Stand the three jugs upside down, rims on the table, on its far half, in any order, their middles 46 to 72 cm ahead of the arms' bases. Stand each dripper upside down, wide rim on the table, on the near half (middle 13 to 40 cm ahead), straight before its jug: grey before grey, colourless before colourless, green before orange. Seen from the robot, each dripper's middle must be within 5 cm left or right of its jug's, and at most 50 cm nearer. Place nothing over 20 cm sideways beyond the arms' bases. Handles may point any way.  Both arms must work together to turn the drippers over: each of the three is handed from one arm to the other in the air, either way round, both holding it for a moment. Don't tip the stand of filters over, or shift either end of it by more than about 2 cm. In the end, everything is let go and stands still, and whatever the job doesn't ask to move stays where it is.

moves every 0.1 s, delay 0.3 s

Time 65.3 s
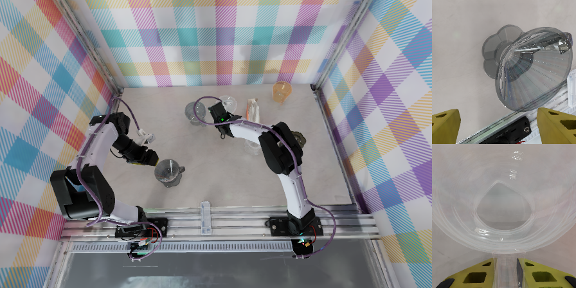C560 R510703405506569572600500492020 L433685335537592489589461475059

R494465489506500503500 L518541498
R493453479506500502500 L517541498502498500500
R491429479507499503500 L511529502503498500500
R484407485510498506500 L507517505503498500500
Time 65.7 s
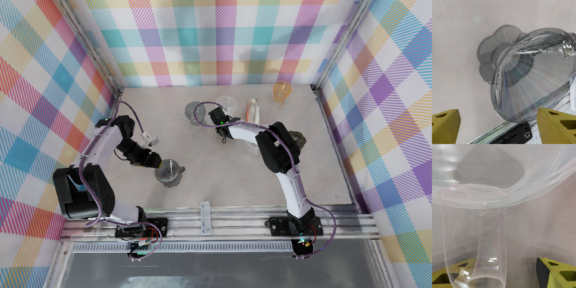C560 R513712400510575565599495490045 L436692333538592487588460474059

R483401498514499508500 L503508507503497500500
R486401508515500509500 L502507504502497500500
R487420512515500509500 L502506502
R489439510514500507500 L502506501
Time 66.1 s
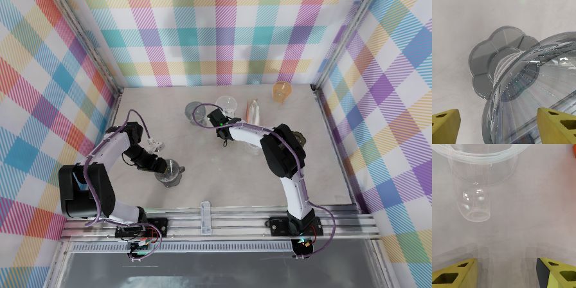C560 R514706391512579560599490492045 L439698332537592488588461473059

R490449509513500507500 L502505500500499500460
R489450510514500507500 L501503499500499500460
R488449511514500508500 L501501500500500500460
R488449512515500508500 L500501499500500500480
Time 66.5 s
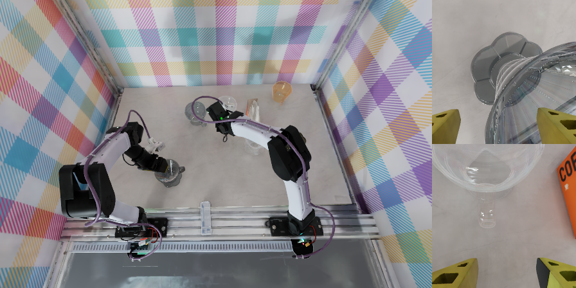C560 R513696391511579561599492492045 L439699333537592489589461474040

R488449512515500508500 L500500499500500500495
R488451512514500508500
R488457511513500507500
R491470511510500506500
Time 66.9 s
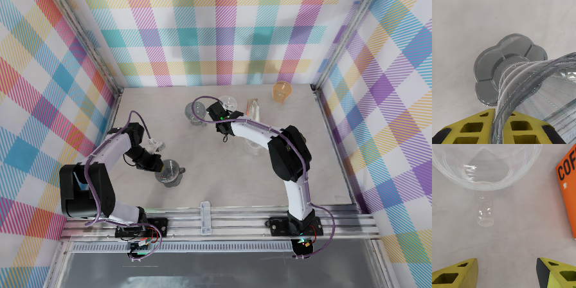C560 R513695391511578561599492492045 L439699333537592490589461475004

R495486507506500503500
R498499504
R500503501
R500504500
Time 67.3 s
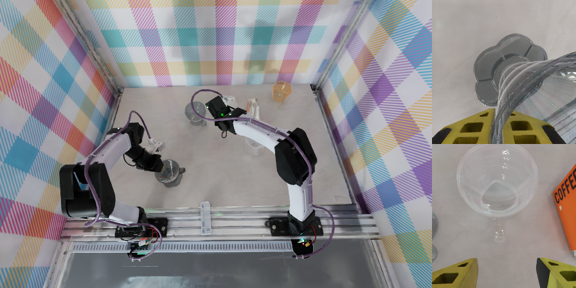C560 R510683393507571570600499491045 L439699333537592490589461475004

R500505500
R500505499
R500505499
R501505499
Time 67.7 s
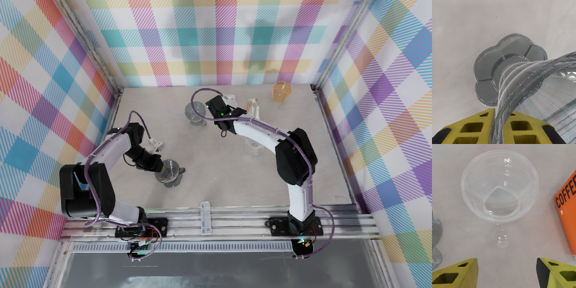C560 R510682394506570571600500491045 L439699333537592490589461475004

R500505499
R501505499
R500505499
R500504499
R500504499
R501504499
R500504499
R500504500
R501504500
R500504499
R500504499
R501504500
R500504500
R500504500
R500504499
R500503500
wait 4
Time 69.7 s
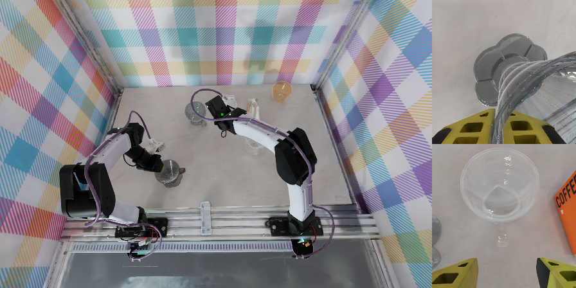C560 R510683394506570571600500491045 L439699333537592490589461475004

hold
R501493499 L500491500
R501485499499500500500 L500483499499500500497
R500478498497499501500 L501468502500500499497
R499471497496498503500 L501456508503500499497
R500485492491496507500 L506467520510500497497
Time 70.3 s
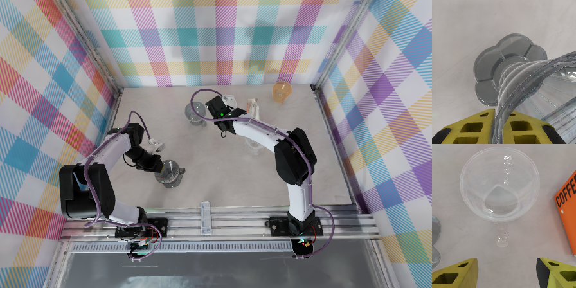C560 R510683394507571570600499491045 L440698332538592488589461475004

R502503484486494509500 L511484526515500496497
R502509477480492515528 L518493539522501493497
R502506473477491520528 L524494557532501491497
R501498467475490524515 L529483569540502488497
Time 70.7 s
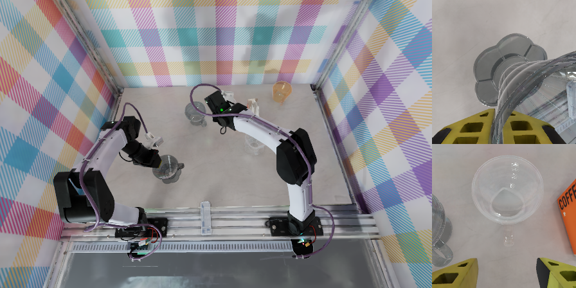C560 R508679393502573568600502494045 L440689334538592493589462474004

R498488462475490528500 L532471576546503486497
R494477458476491531500 L535459577549505485497
R492472456476491532500 L538451576552506484497
R491468454475491533500 L540448569553508482497
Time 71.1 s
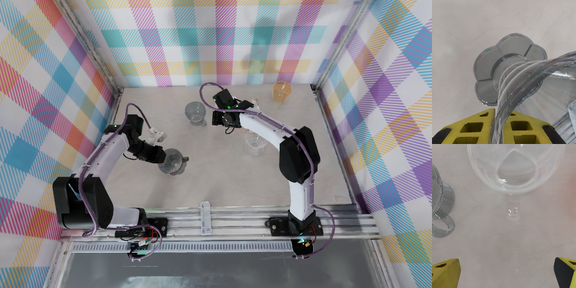C560 R509686389485585550599517500073 L445689344543589512586463464004

R492466452474491534500 L541446563554509481497
R494460451474491534500 L540445551555510481497
R494454449474491535500 L540441541557511481497
R495446449475492536500 L538436525557513481497
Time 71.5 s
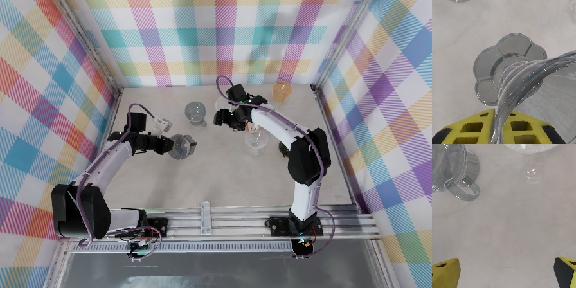C560 R508681379455586526589546501073 L456682360556570544578472444004

R497442449475492537500 L536430513557514480497
R500436450476492537500 L530427504553513482497
R503433452477492537500 L525427497550511484497
R504434458480492535500 L517430500541507487497
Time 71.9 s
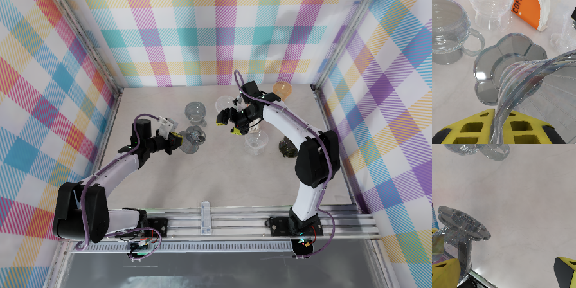C560 R507673371433574508574567494073 L464680365568547557570482431004

R504437463483493532500 L510435504534504490497
R497453471488494524500 L506445506526502493497
R491469476491496516500 L504456505520501495497
R478483481495498510500 L503464504517501496497
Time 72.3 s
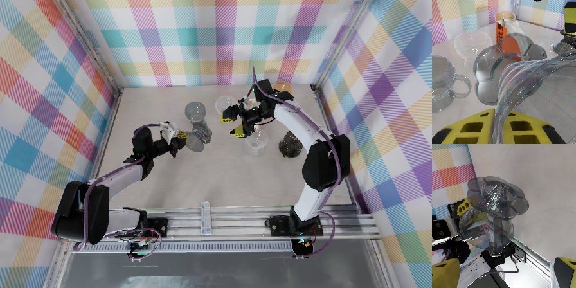C560 R508660363414551493551584485073 L470672363577522560562496422004

R467490485498499508500 L503467504515501496497
R457489483500498508500 L503467504515501496497
R455488484501499508500 L503468504515501496497
R466481489503501507500 L503469504514501496497
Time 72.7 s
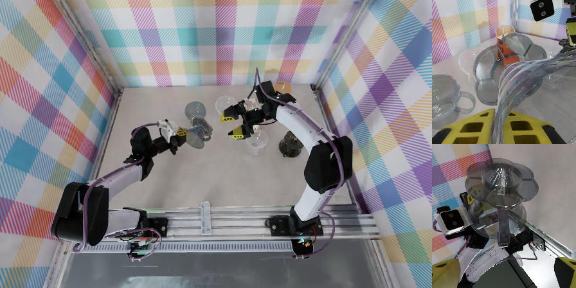C560 R505658359409541488542588477073 L471667364577516561562500421004

R476477492503501508500 L502473504513500497497
R489473496503501507500 L502477504511500497497
R497474496503501506500 L501481503508500498497
R500477494502500505500 L500486503506500499497
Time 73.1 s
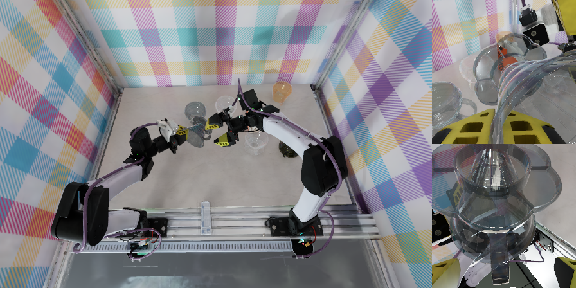C560 R492661354409538484541588476073 L471665364578512561561503421004

R501478493502500504500 L500491503504500499497
R502479492502499504460 L500495502
R502479492503499504460
R502480492503499504460 L499502501
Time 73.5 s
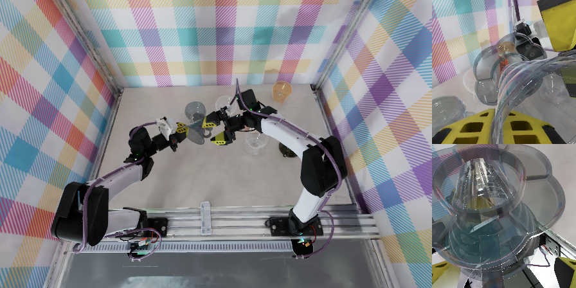C560 R490660355408536486538589476073 L472660364579506561561508421004

R502486493501500502465 L498502502
R501492495500499501475 L498503502
R501500496497500500487 L498504502
R501501496496500500487 L498505502
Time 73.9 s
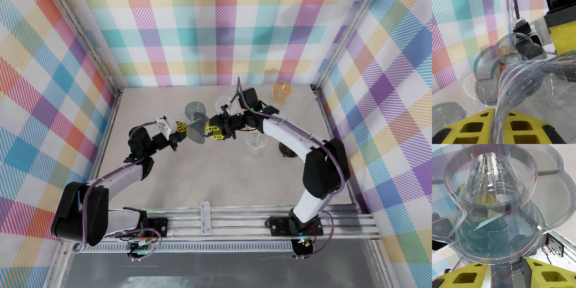C560 R490655355407534487536591480019 L472658364580504560560508420004

R501501496496500500487 L498505502
R501501497496499500490 L498504502
R500501497496499500490 L498504502
R500501497496499500490 L498504502
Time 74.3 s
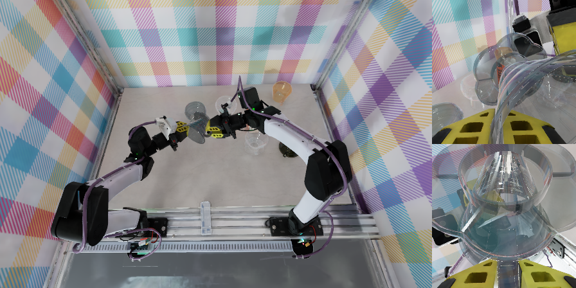C560 R490654354406533488535592481013 L473658364580504560559507420004

R501501497497499500490 L498504502
R500501497497499500490 L498504502
R500501497497499500490 L499504501
R500501497497499500490 L499504501
R500501497497499500490 L499504501
R500500498 L499504501
R500500498 L499504501
R500500498 L499504501
L499504501
L499504501
L498504501
L499504501499499501540
L498504501499499501540
L496509496495500500528
R498499507509501501490 L496513488490503498500
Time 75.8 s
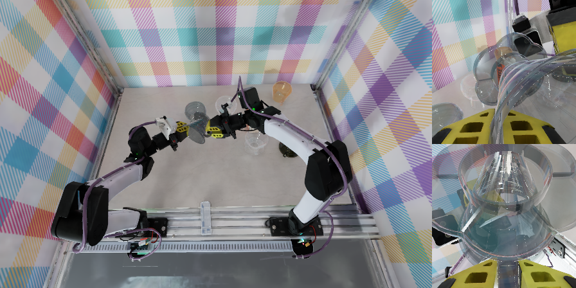C560 R490654354407533487535591479013 L473658364580504560559509420011

R498500508510501501490 L485511478489504497500
R498502508510501500490 L474510468489504497500
R496508508514501499490 L466500475490499497500
R494515509518502497490 L465491486492495497500
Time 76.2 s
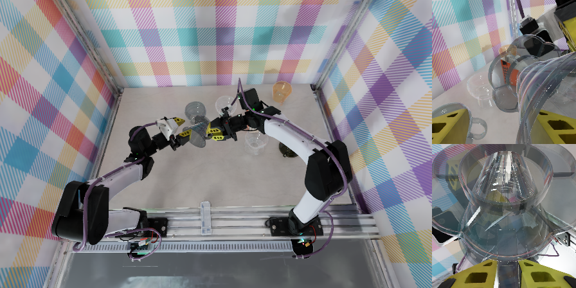C560 R491655352407532483536589471013 L472659364579505561560515421045

R490527510528502493490 L470497501486491499500
R486535513538502490490 L476505509480490500500
R484541516549501488490 L474506515475487502525
R485545519556501486490 L466504517472482504525
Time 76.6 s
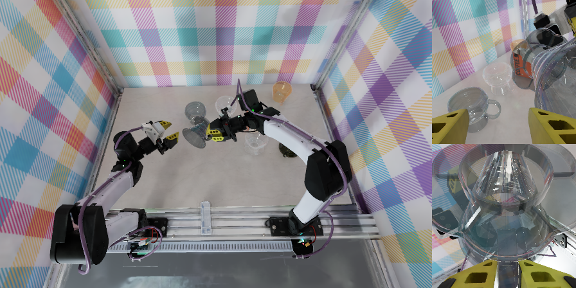C560 R490657351407534483537589475013 L458658361572507569567515427045

R488545521561500484490 L460507509469480506513
R490540523564498483490 L459512499466479507500
R493531525565497482490 L461515486464481507500
R496524527566496482490 L463515477464482507500
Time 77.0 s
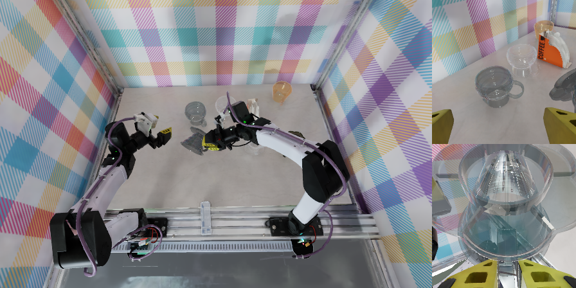C560 R485675346415551492551586508013 L445657370555526579580511441070

R500519527566495481490 L472512472469487504500
R502513528565494481490 L482509470473490501500
R504504527562494481490 L495510475480495497500
R504497527559494483490 L504509481486497493500
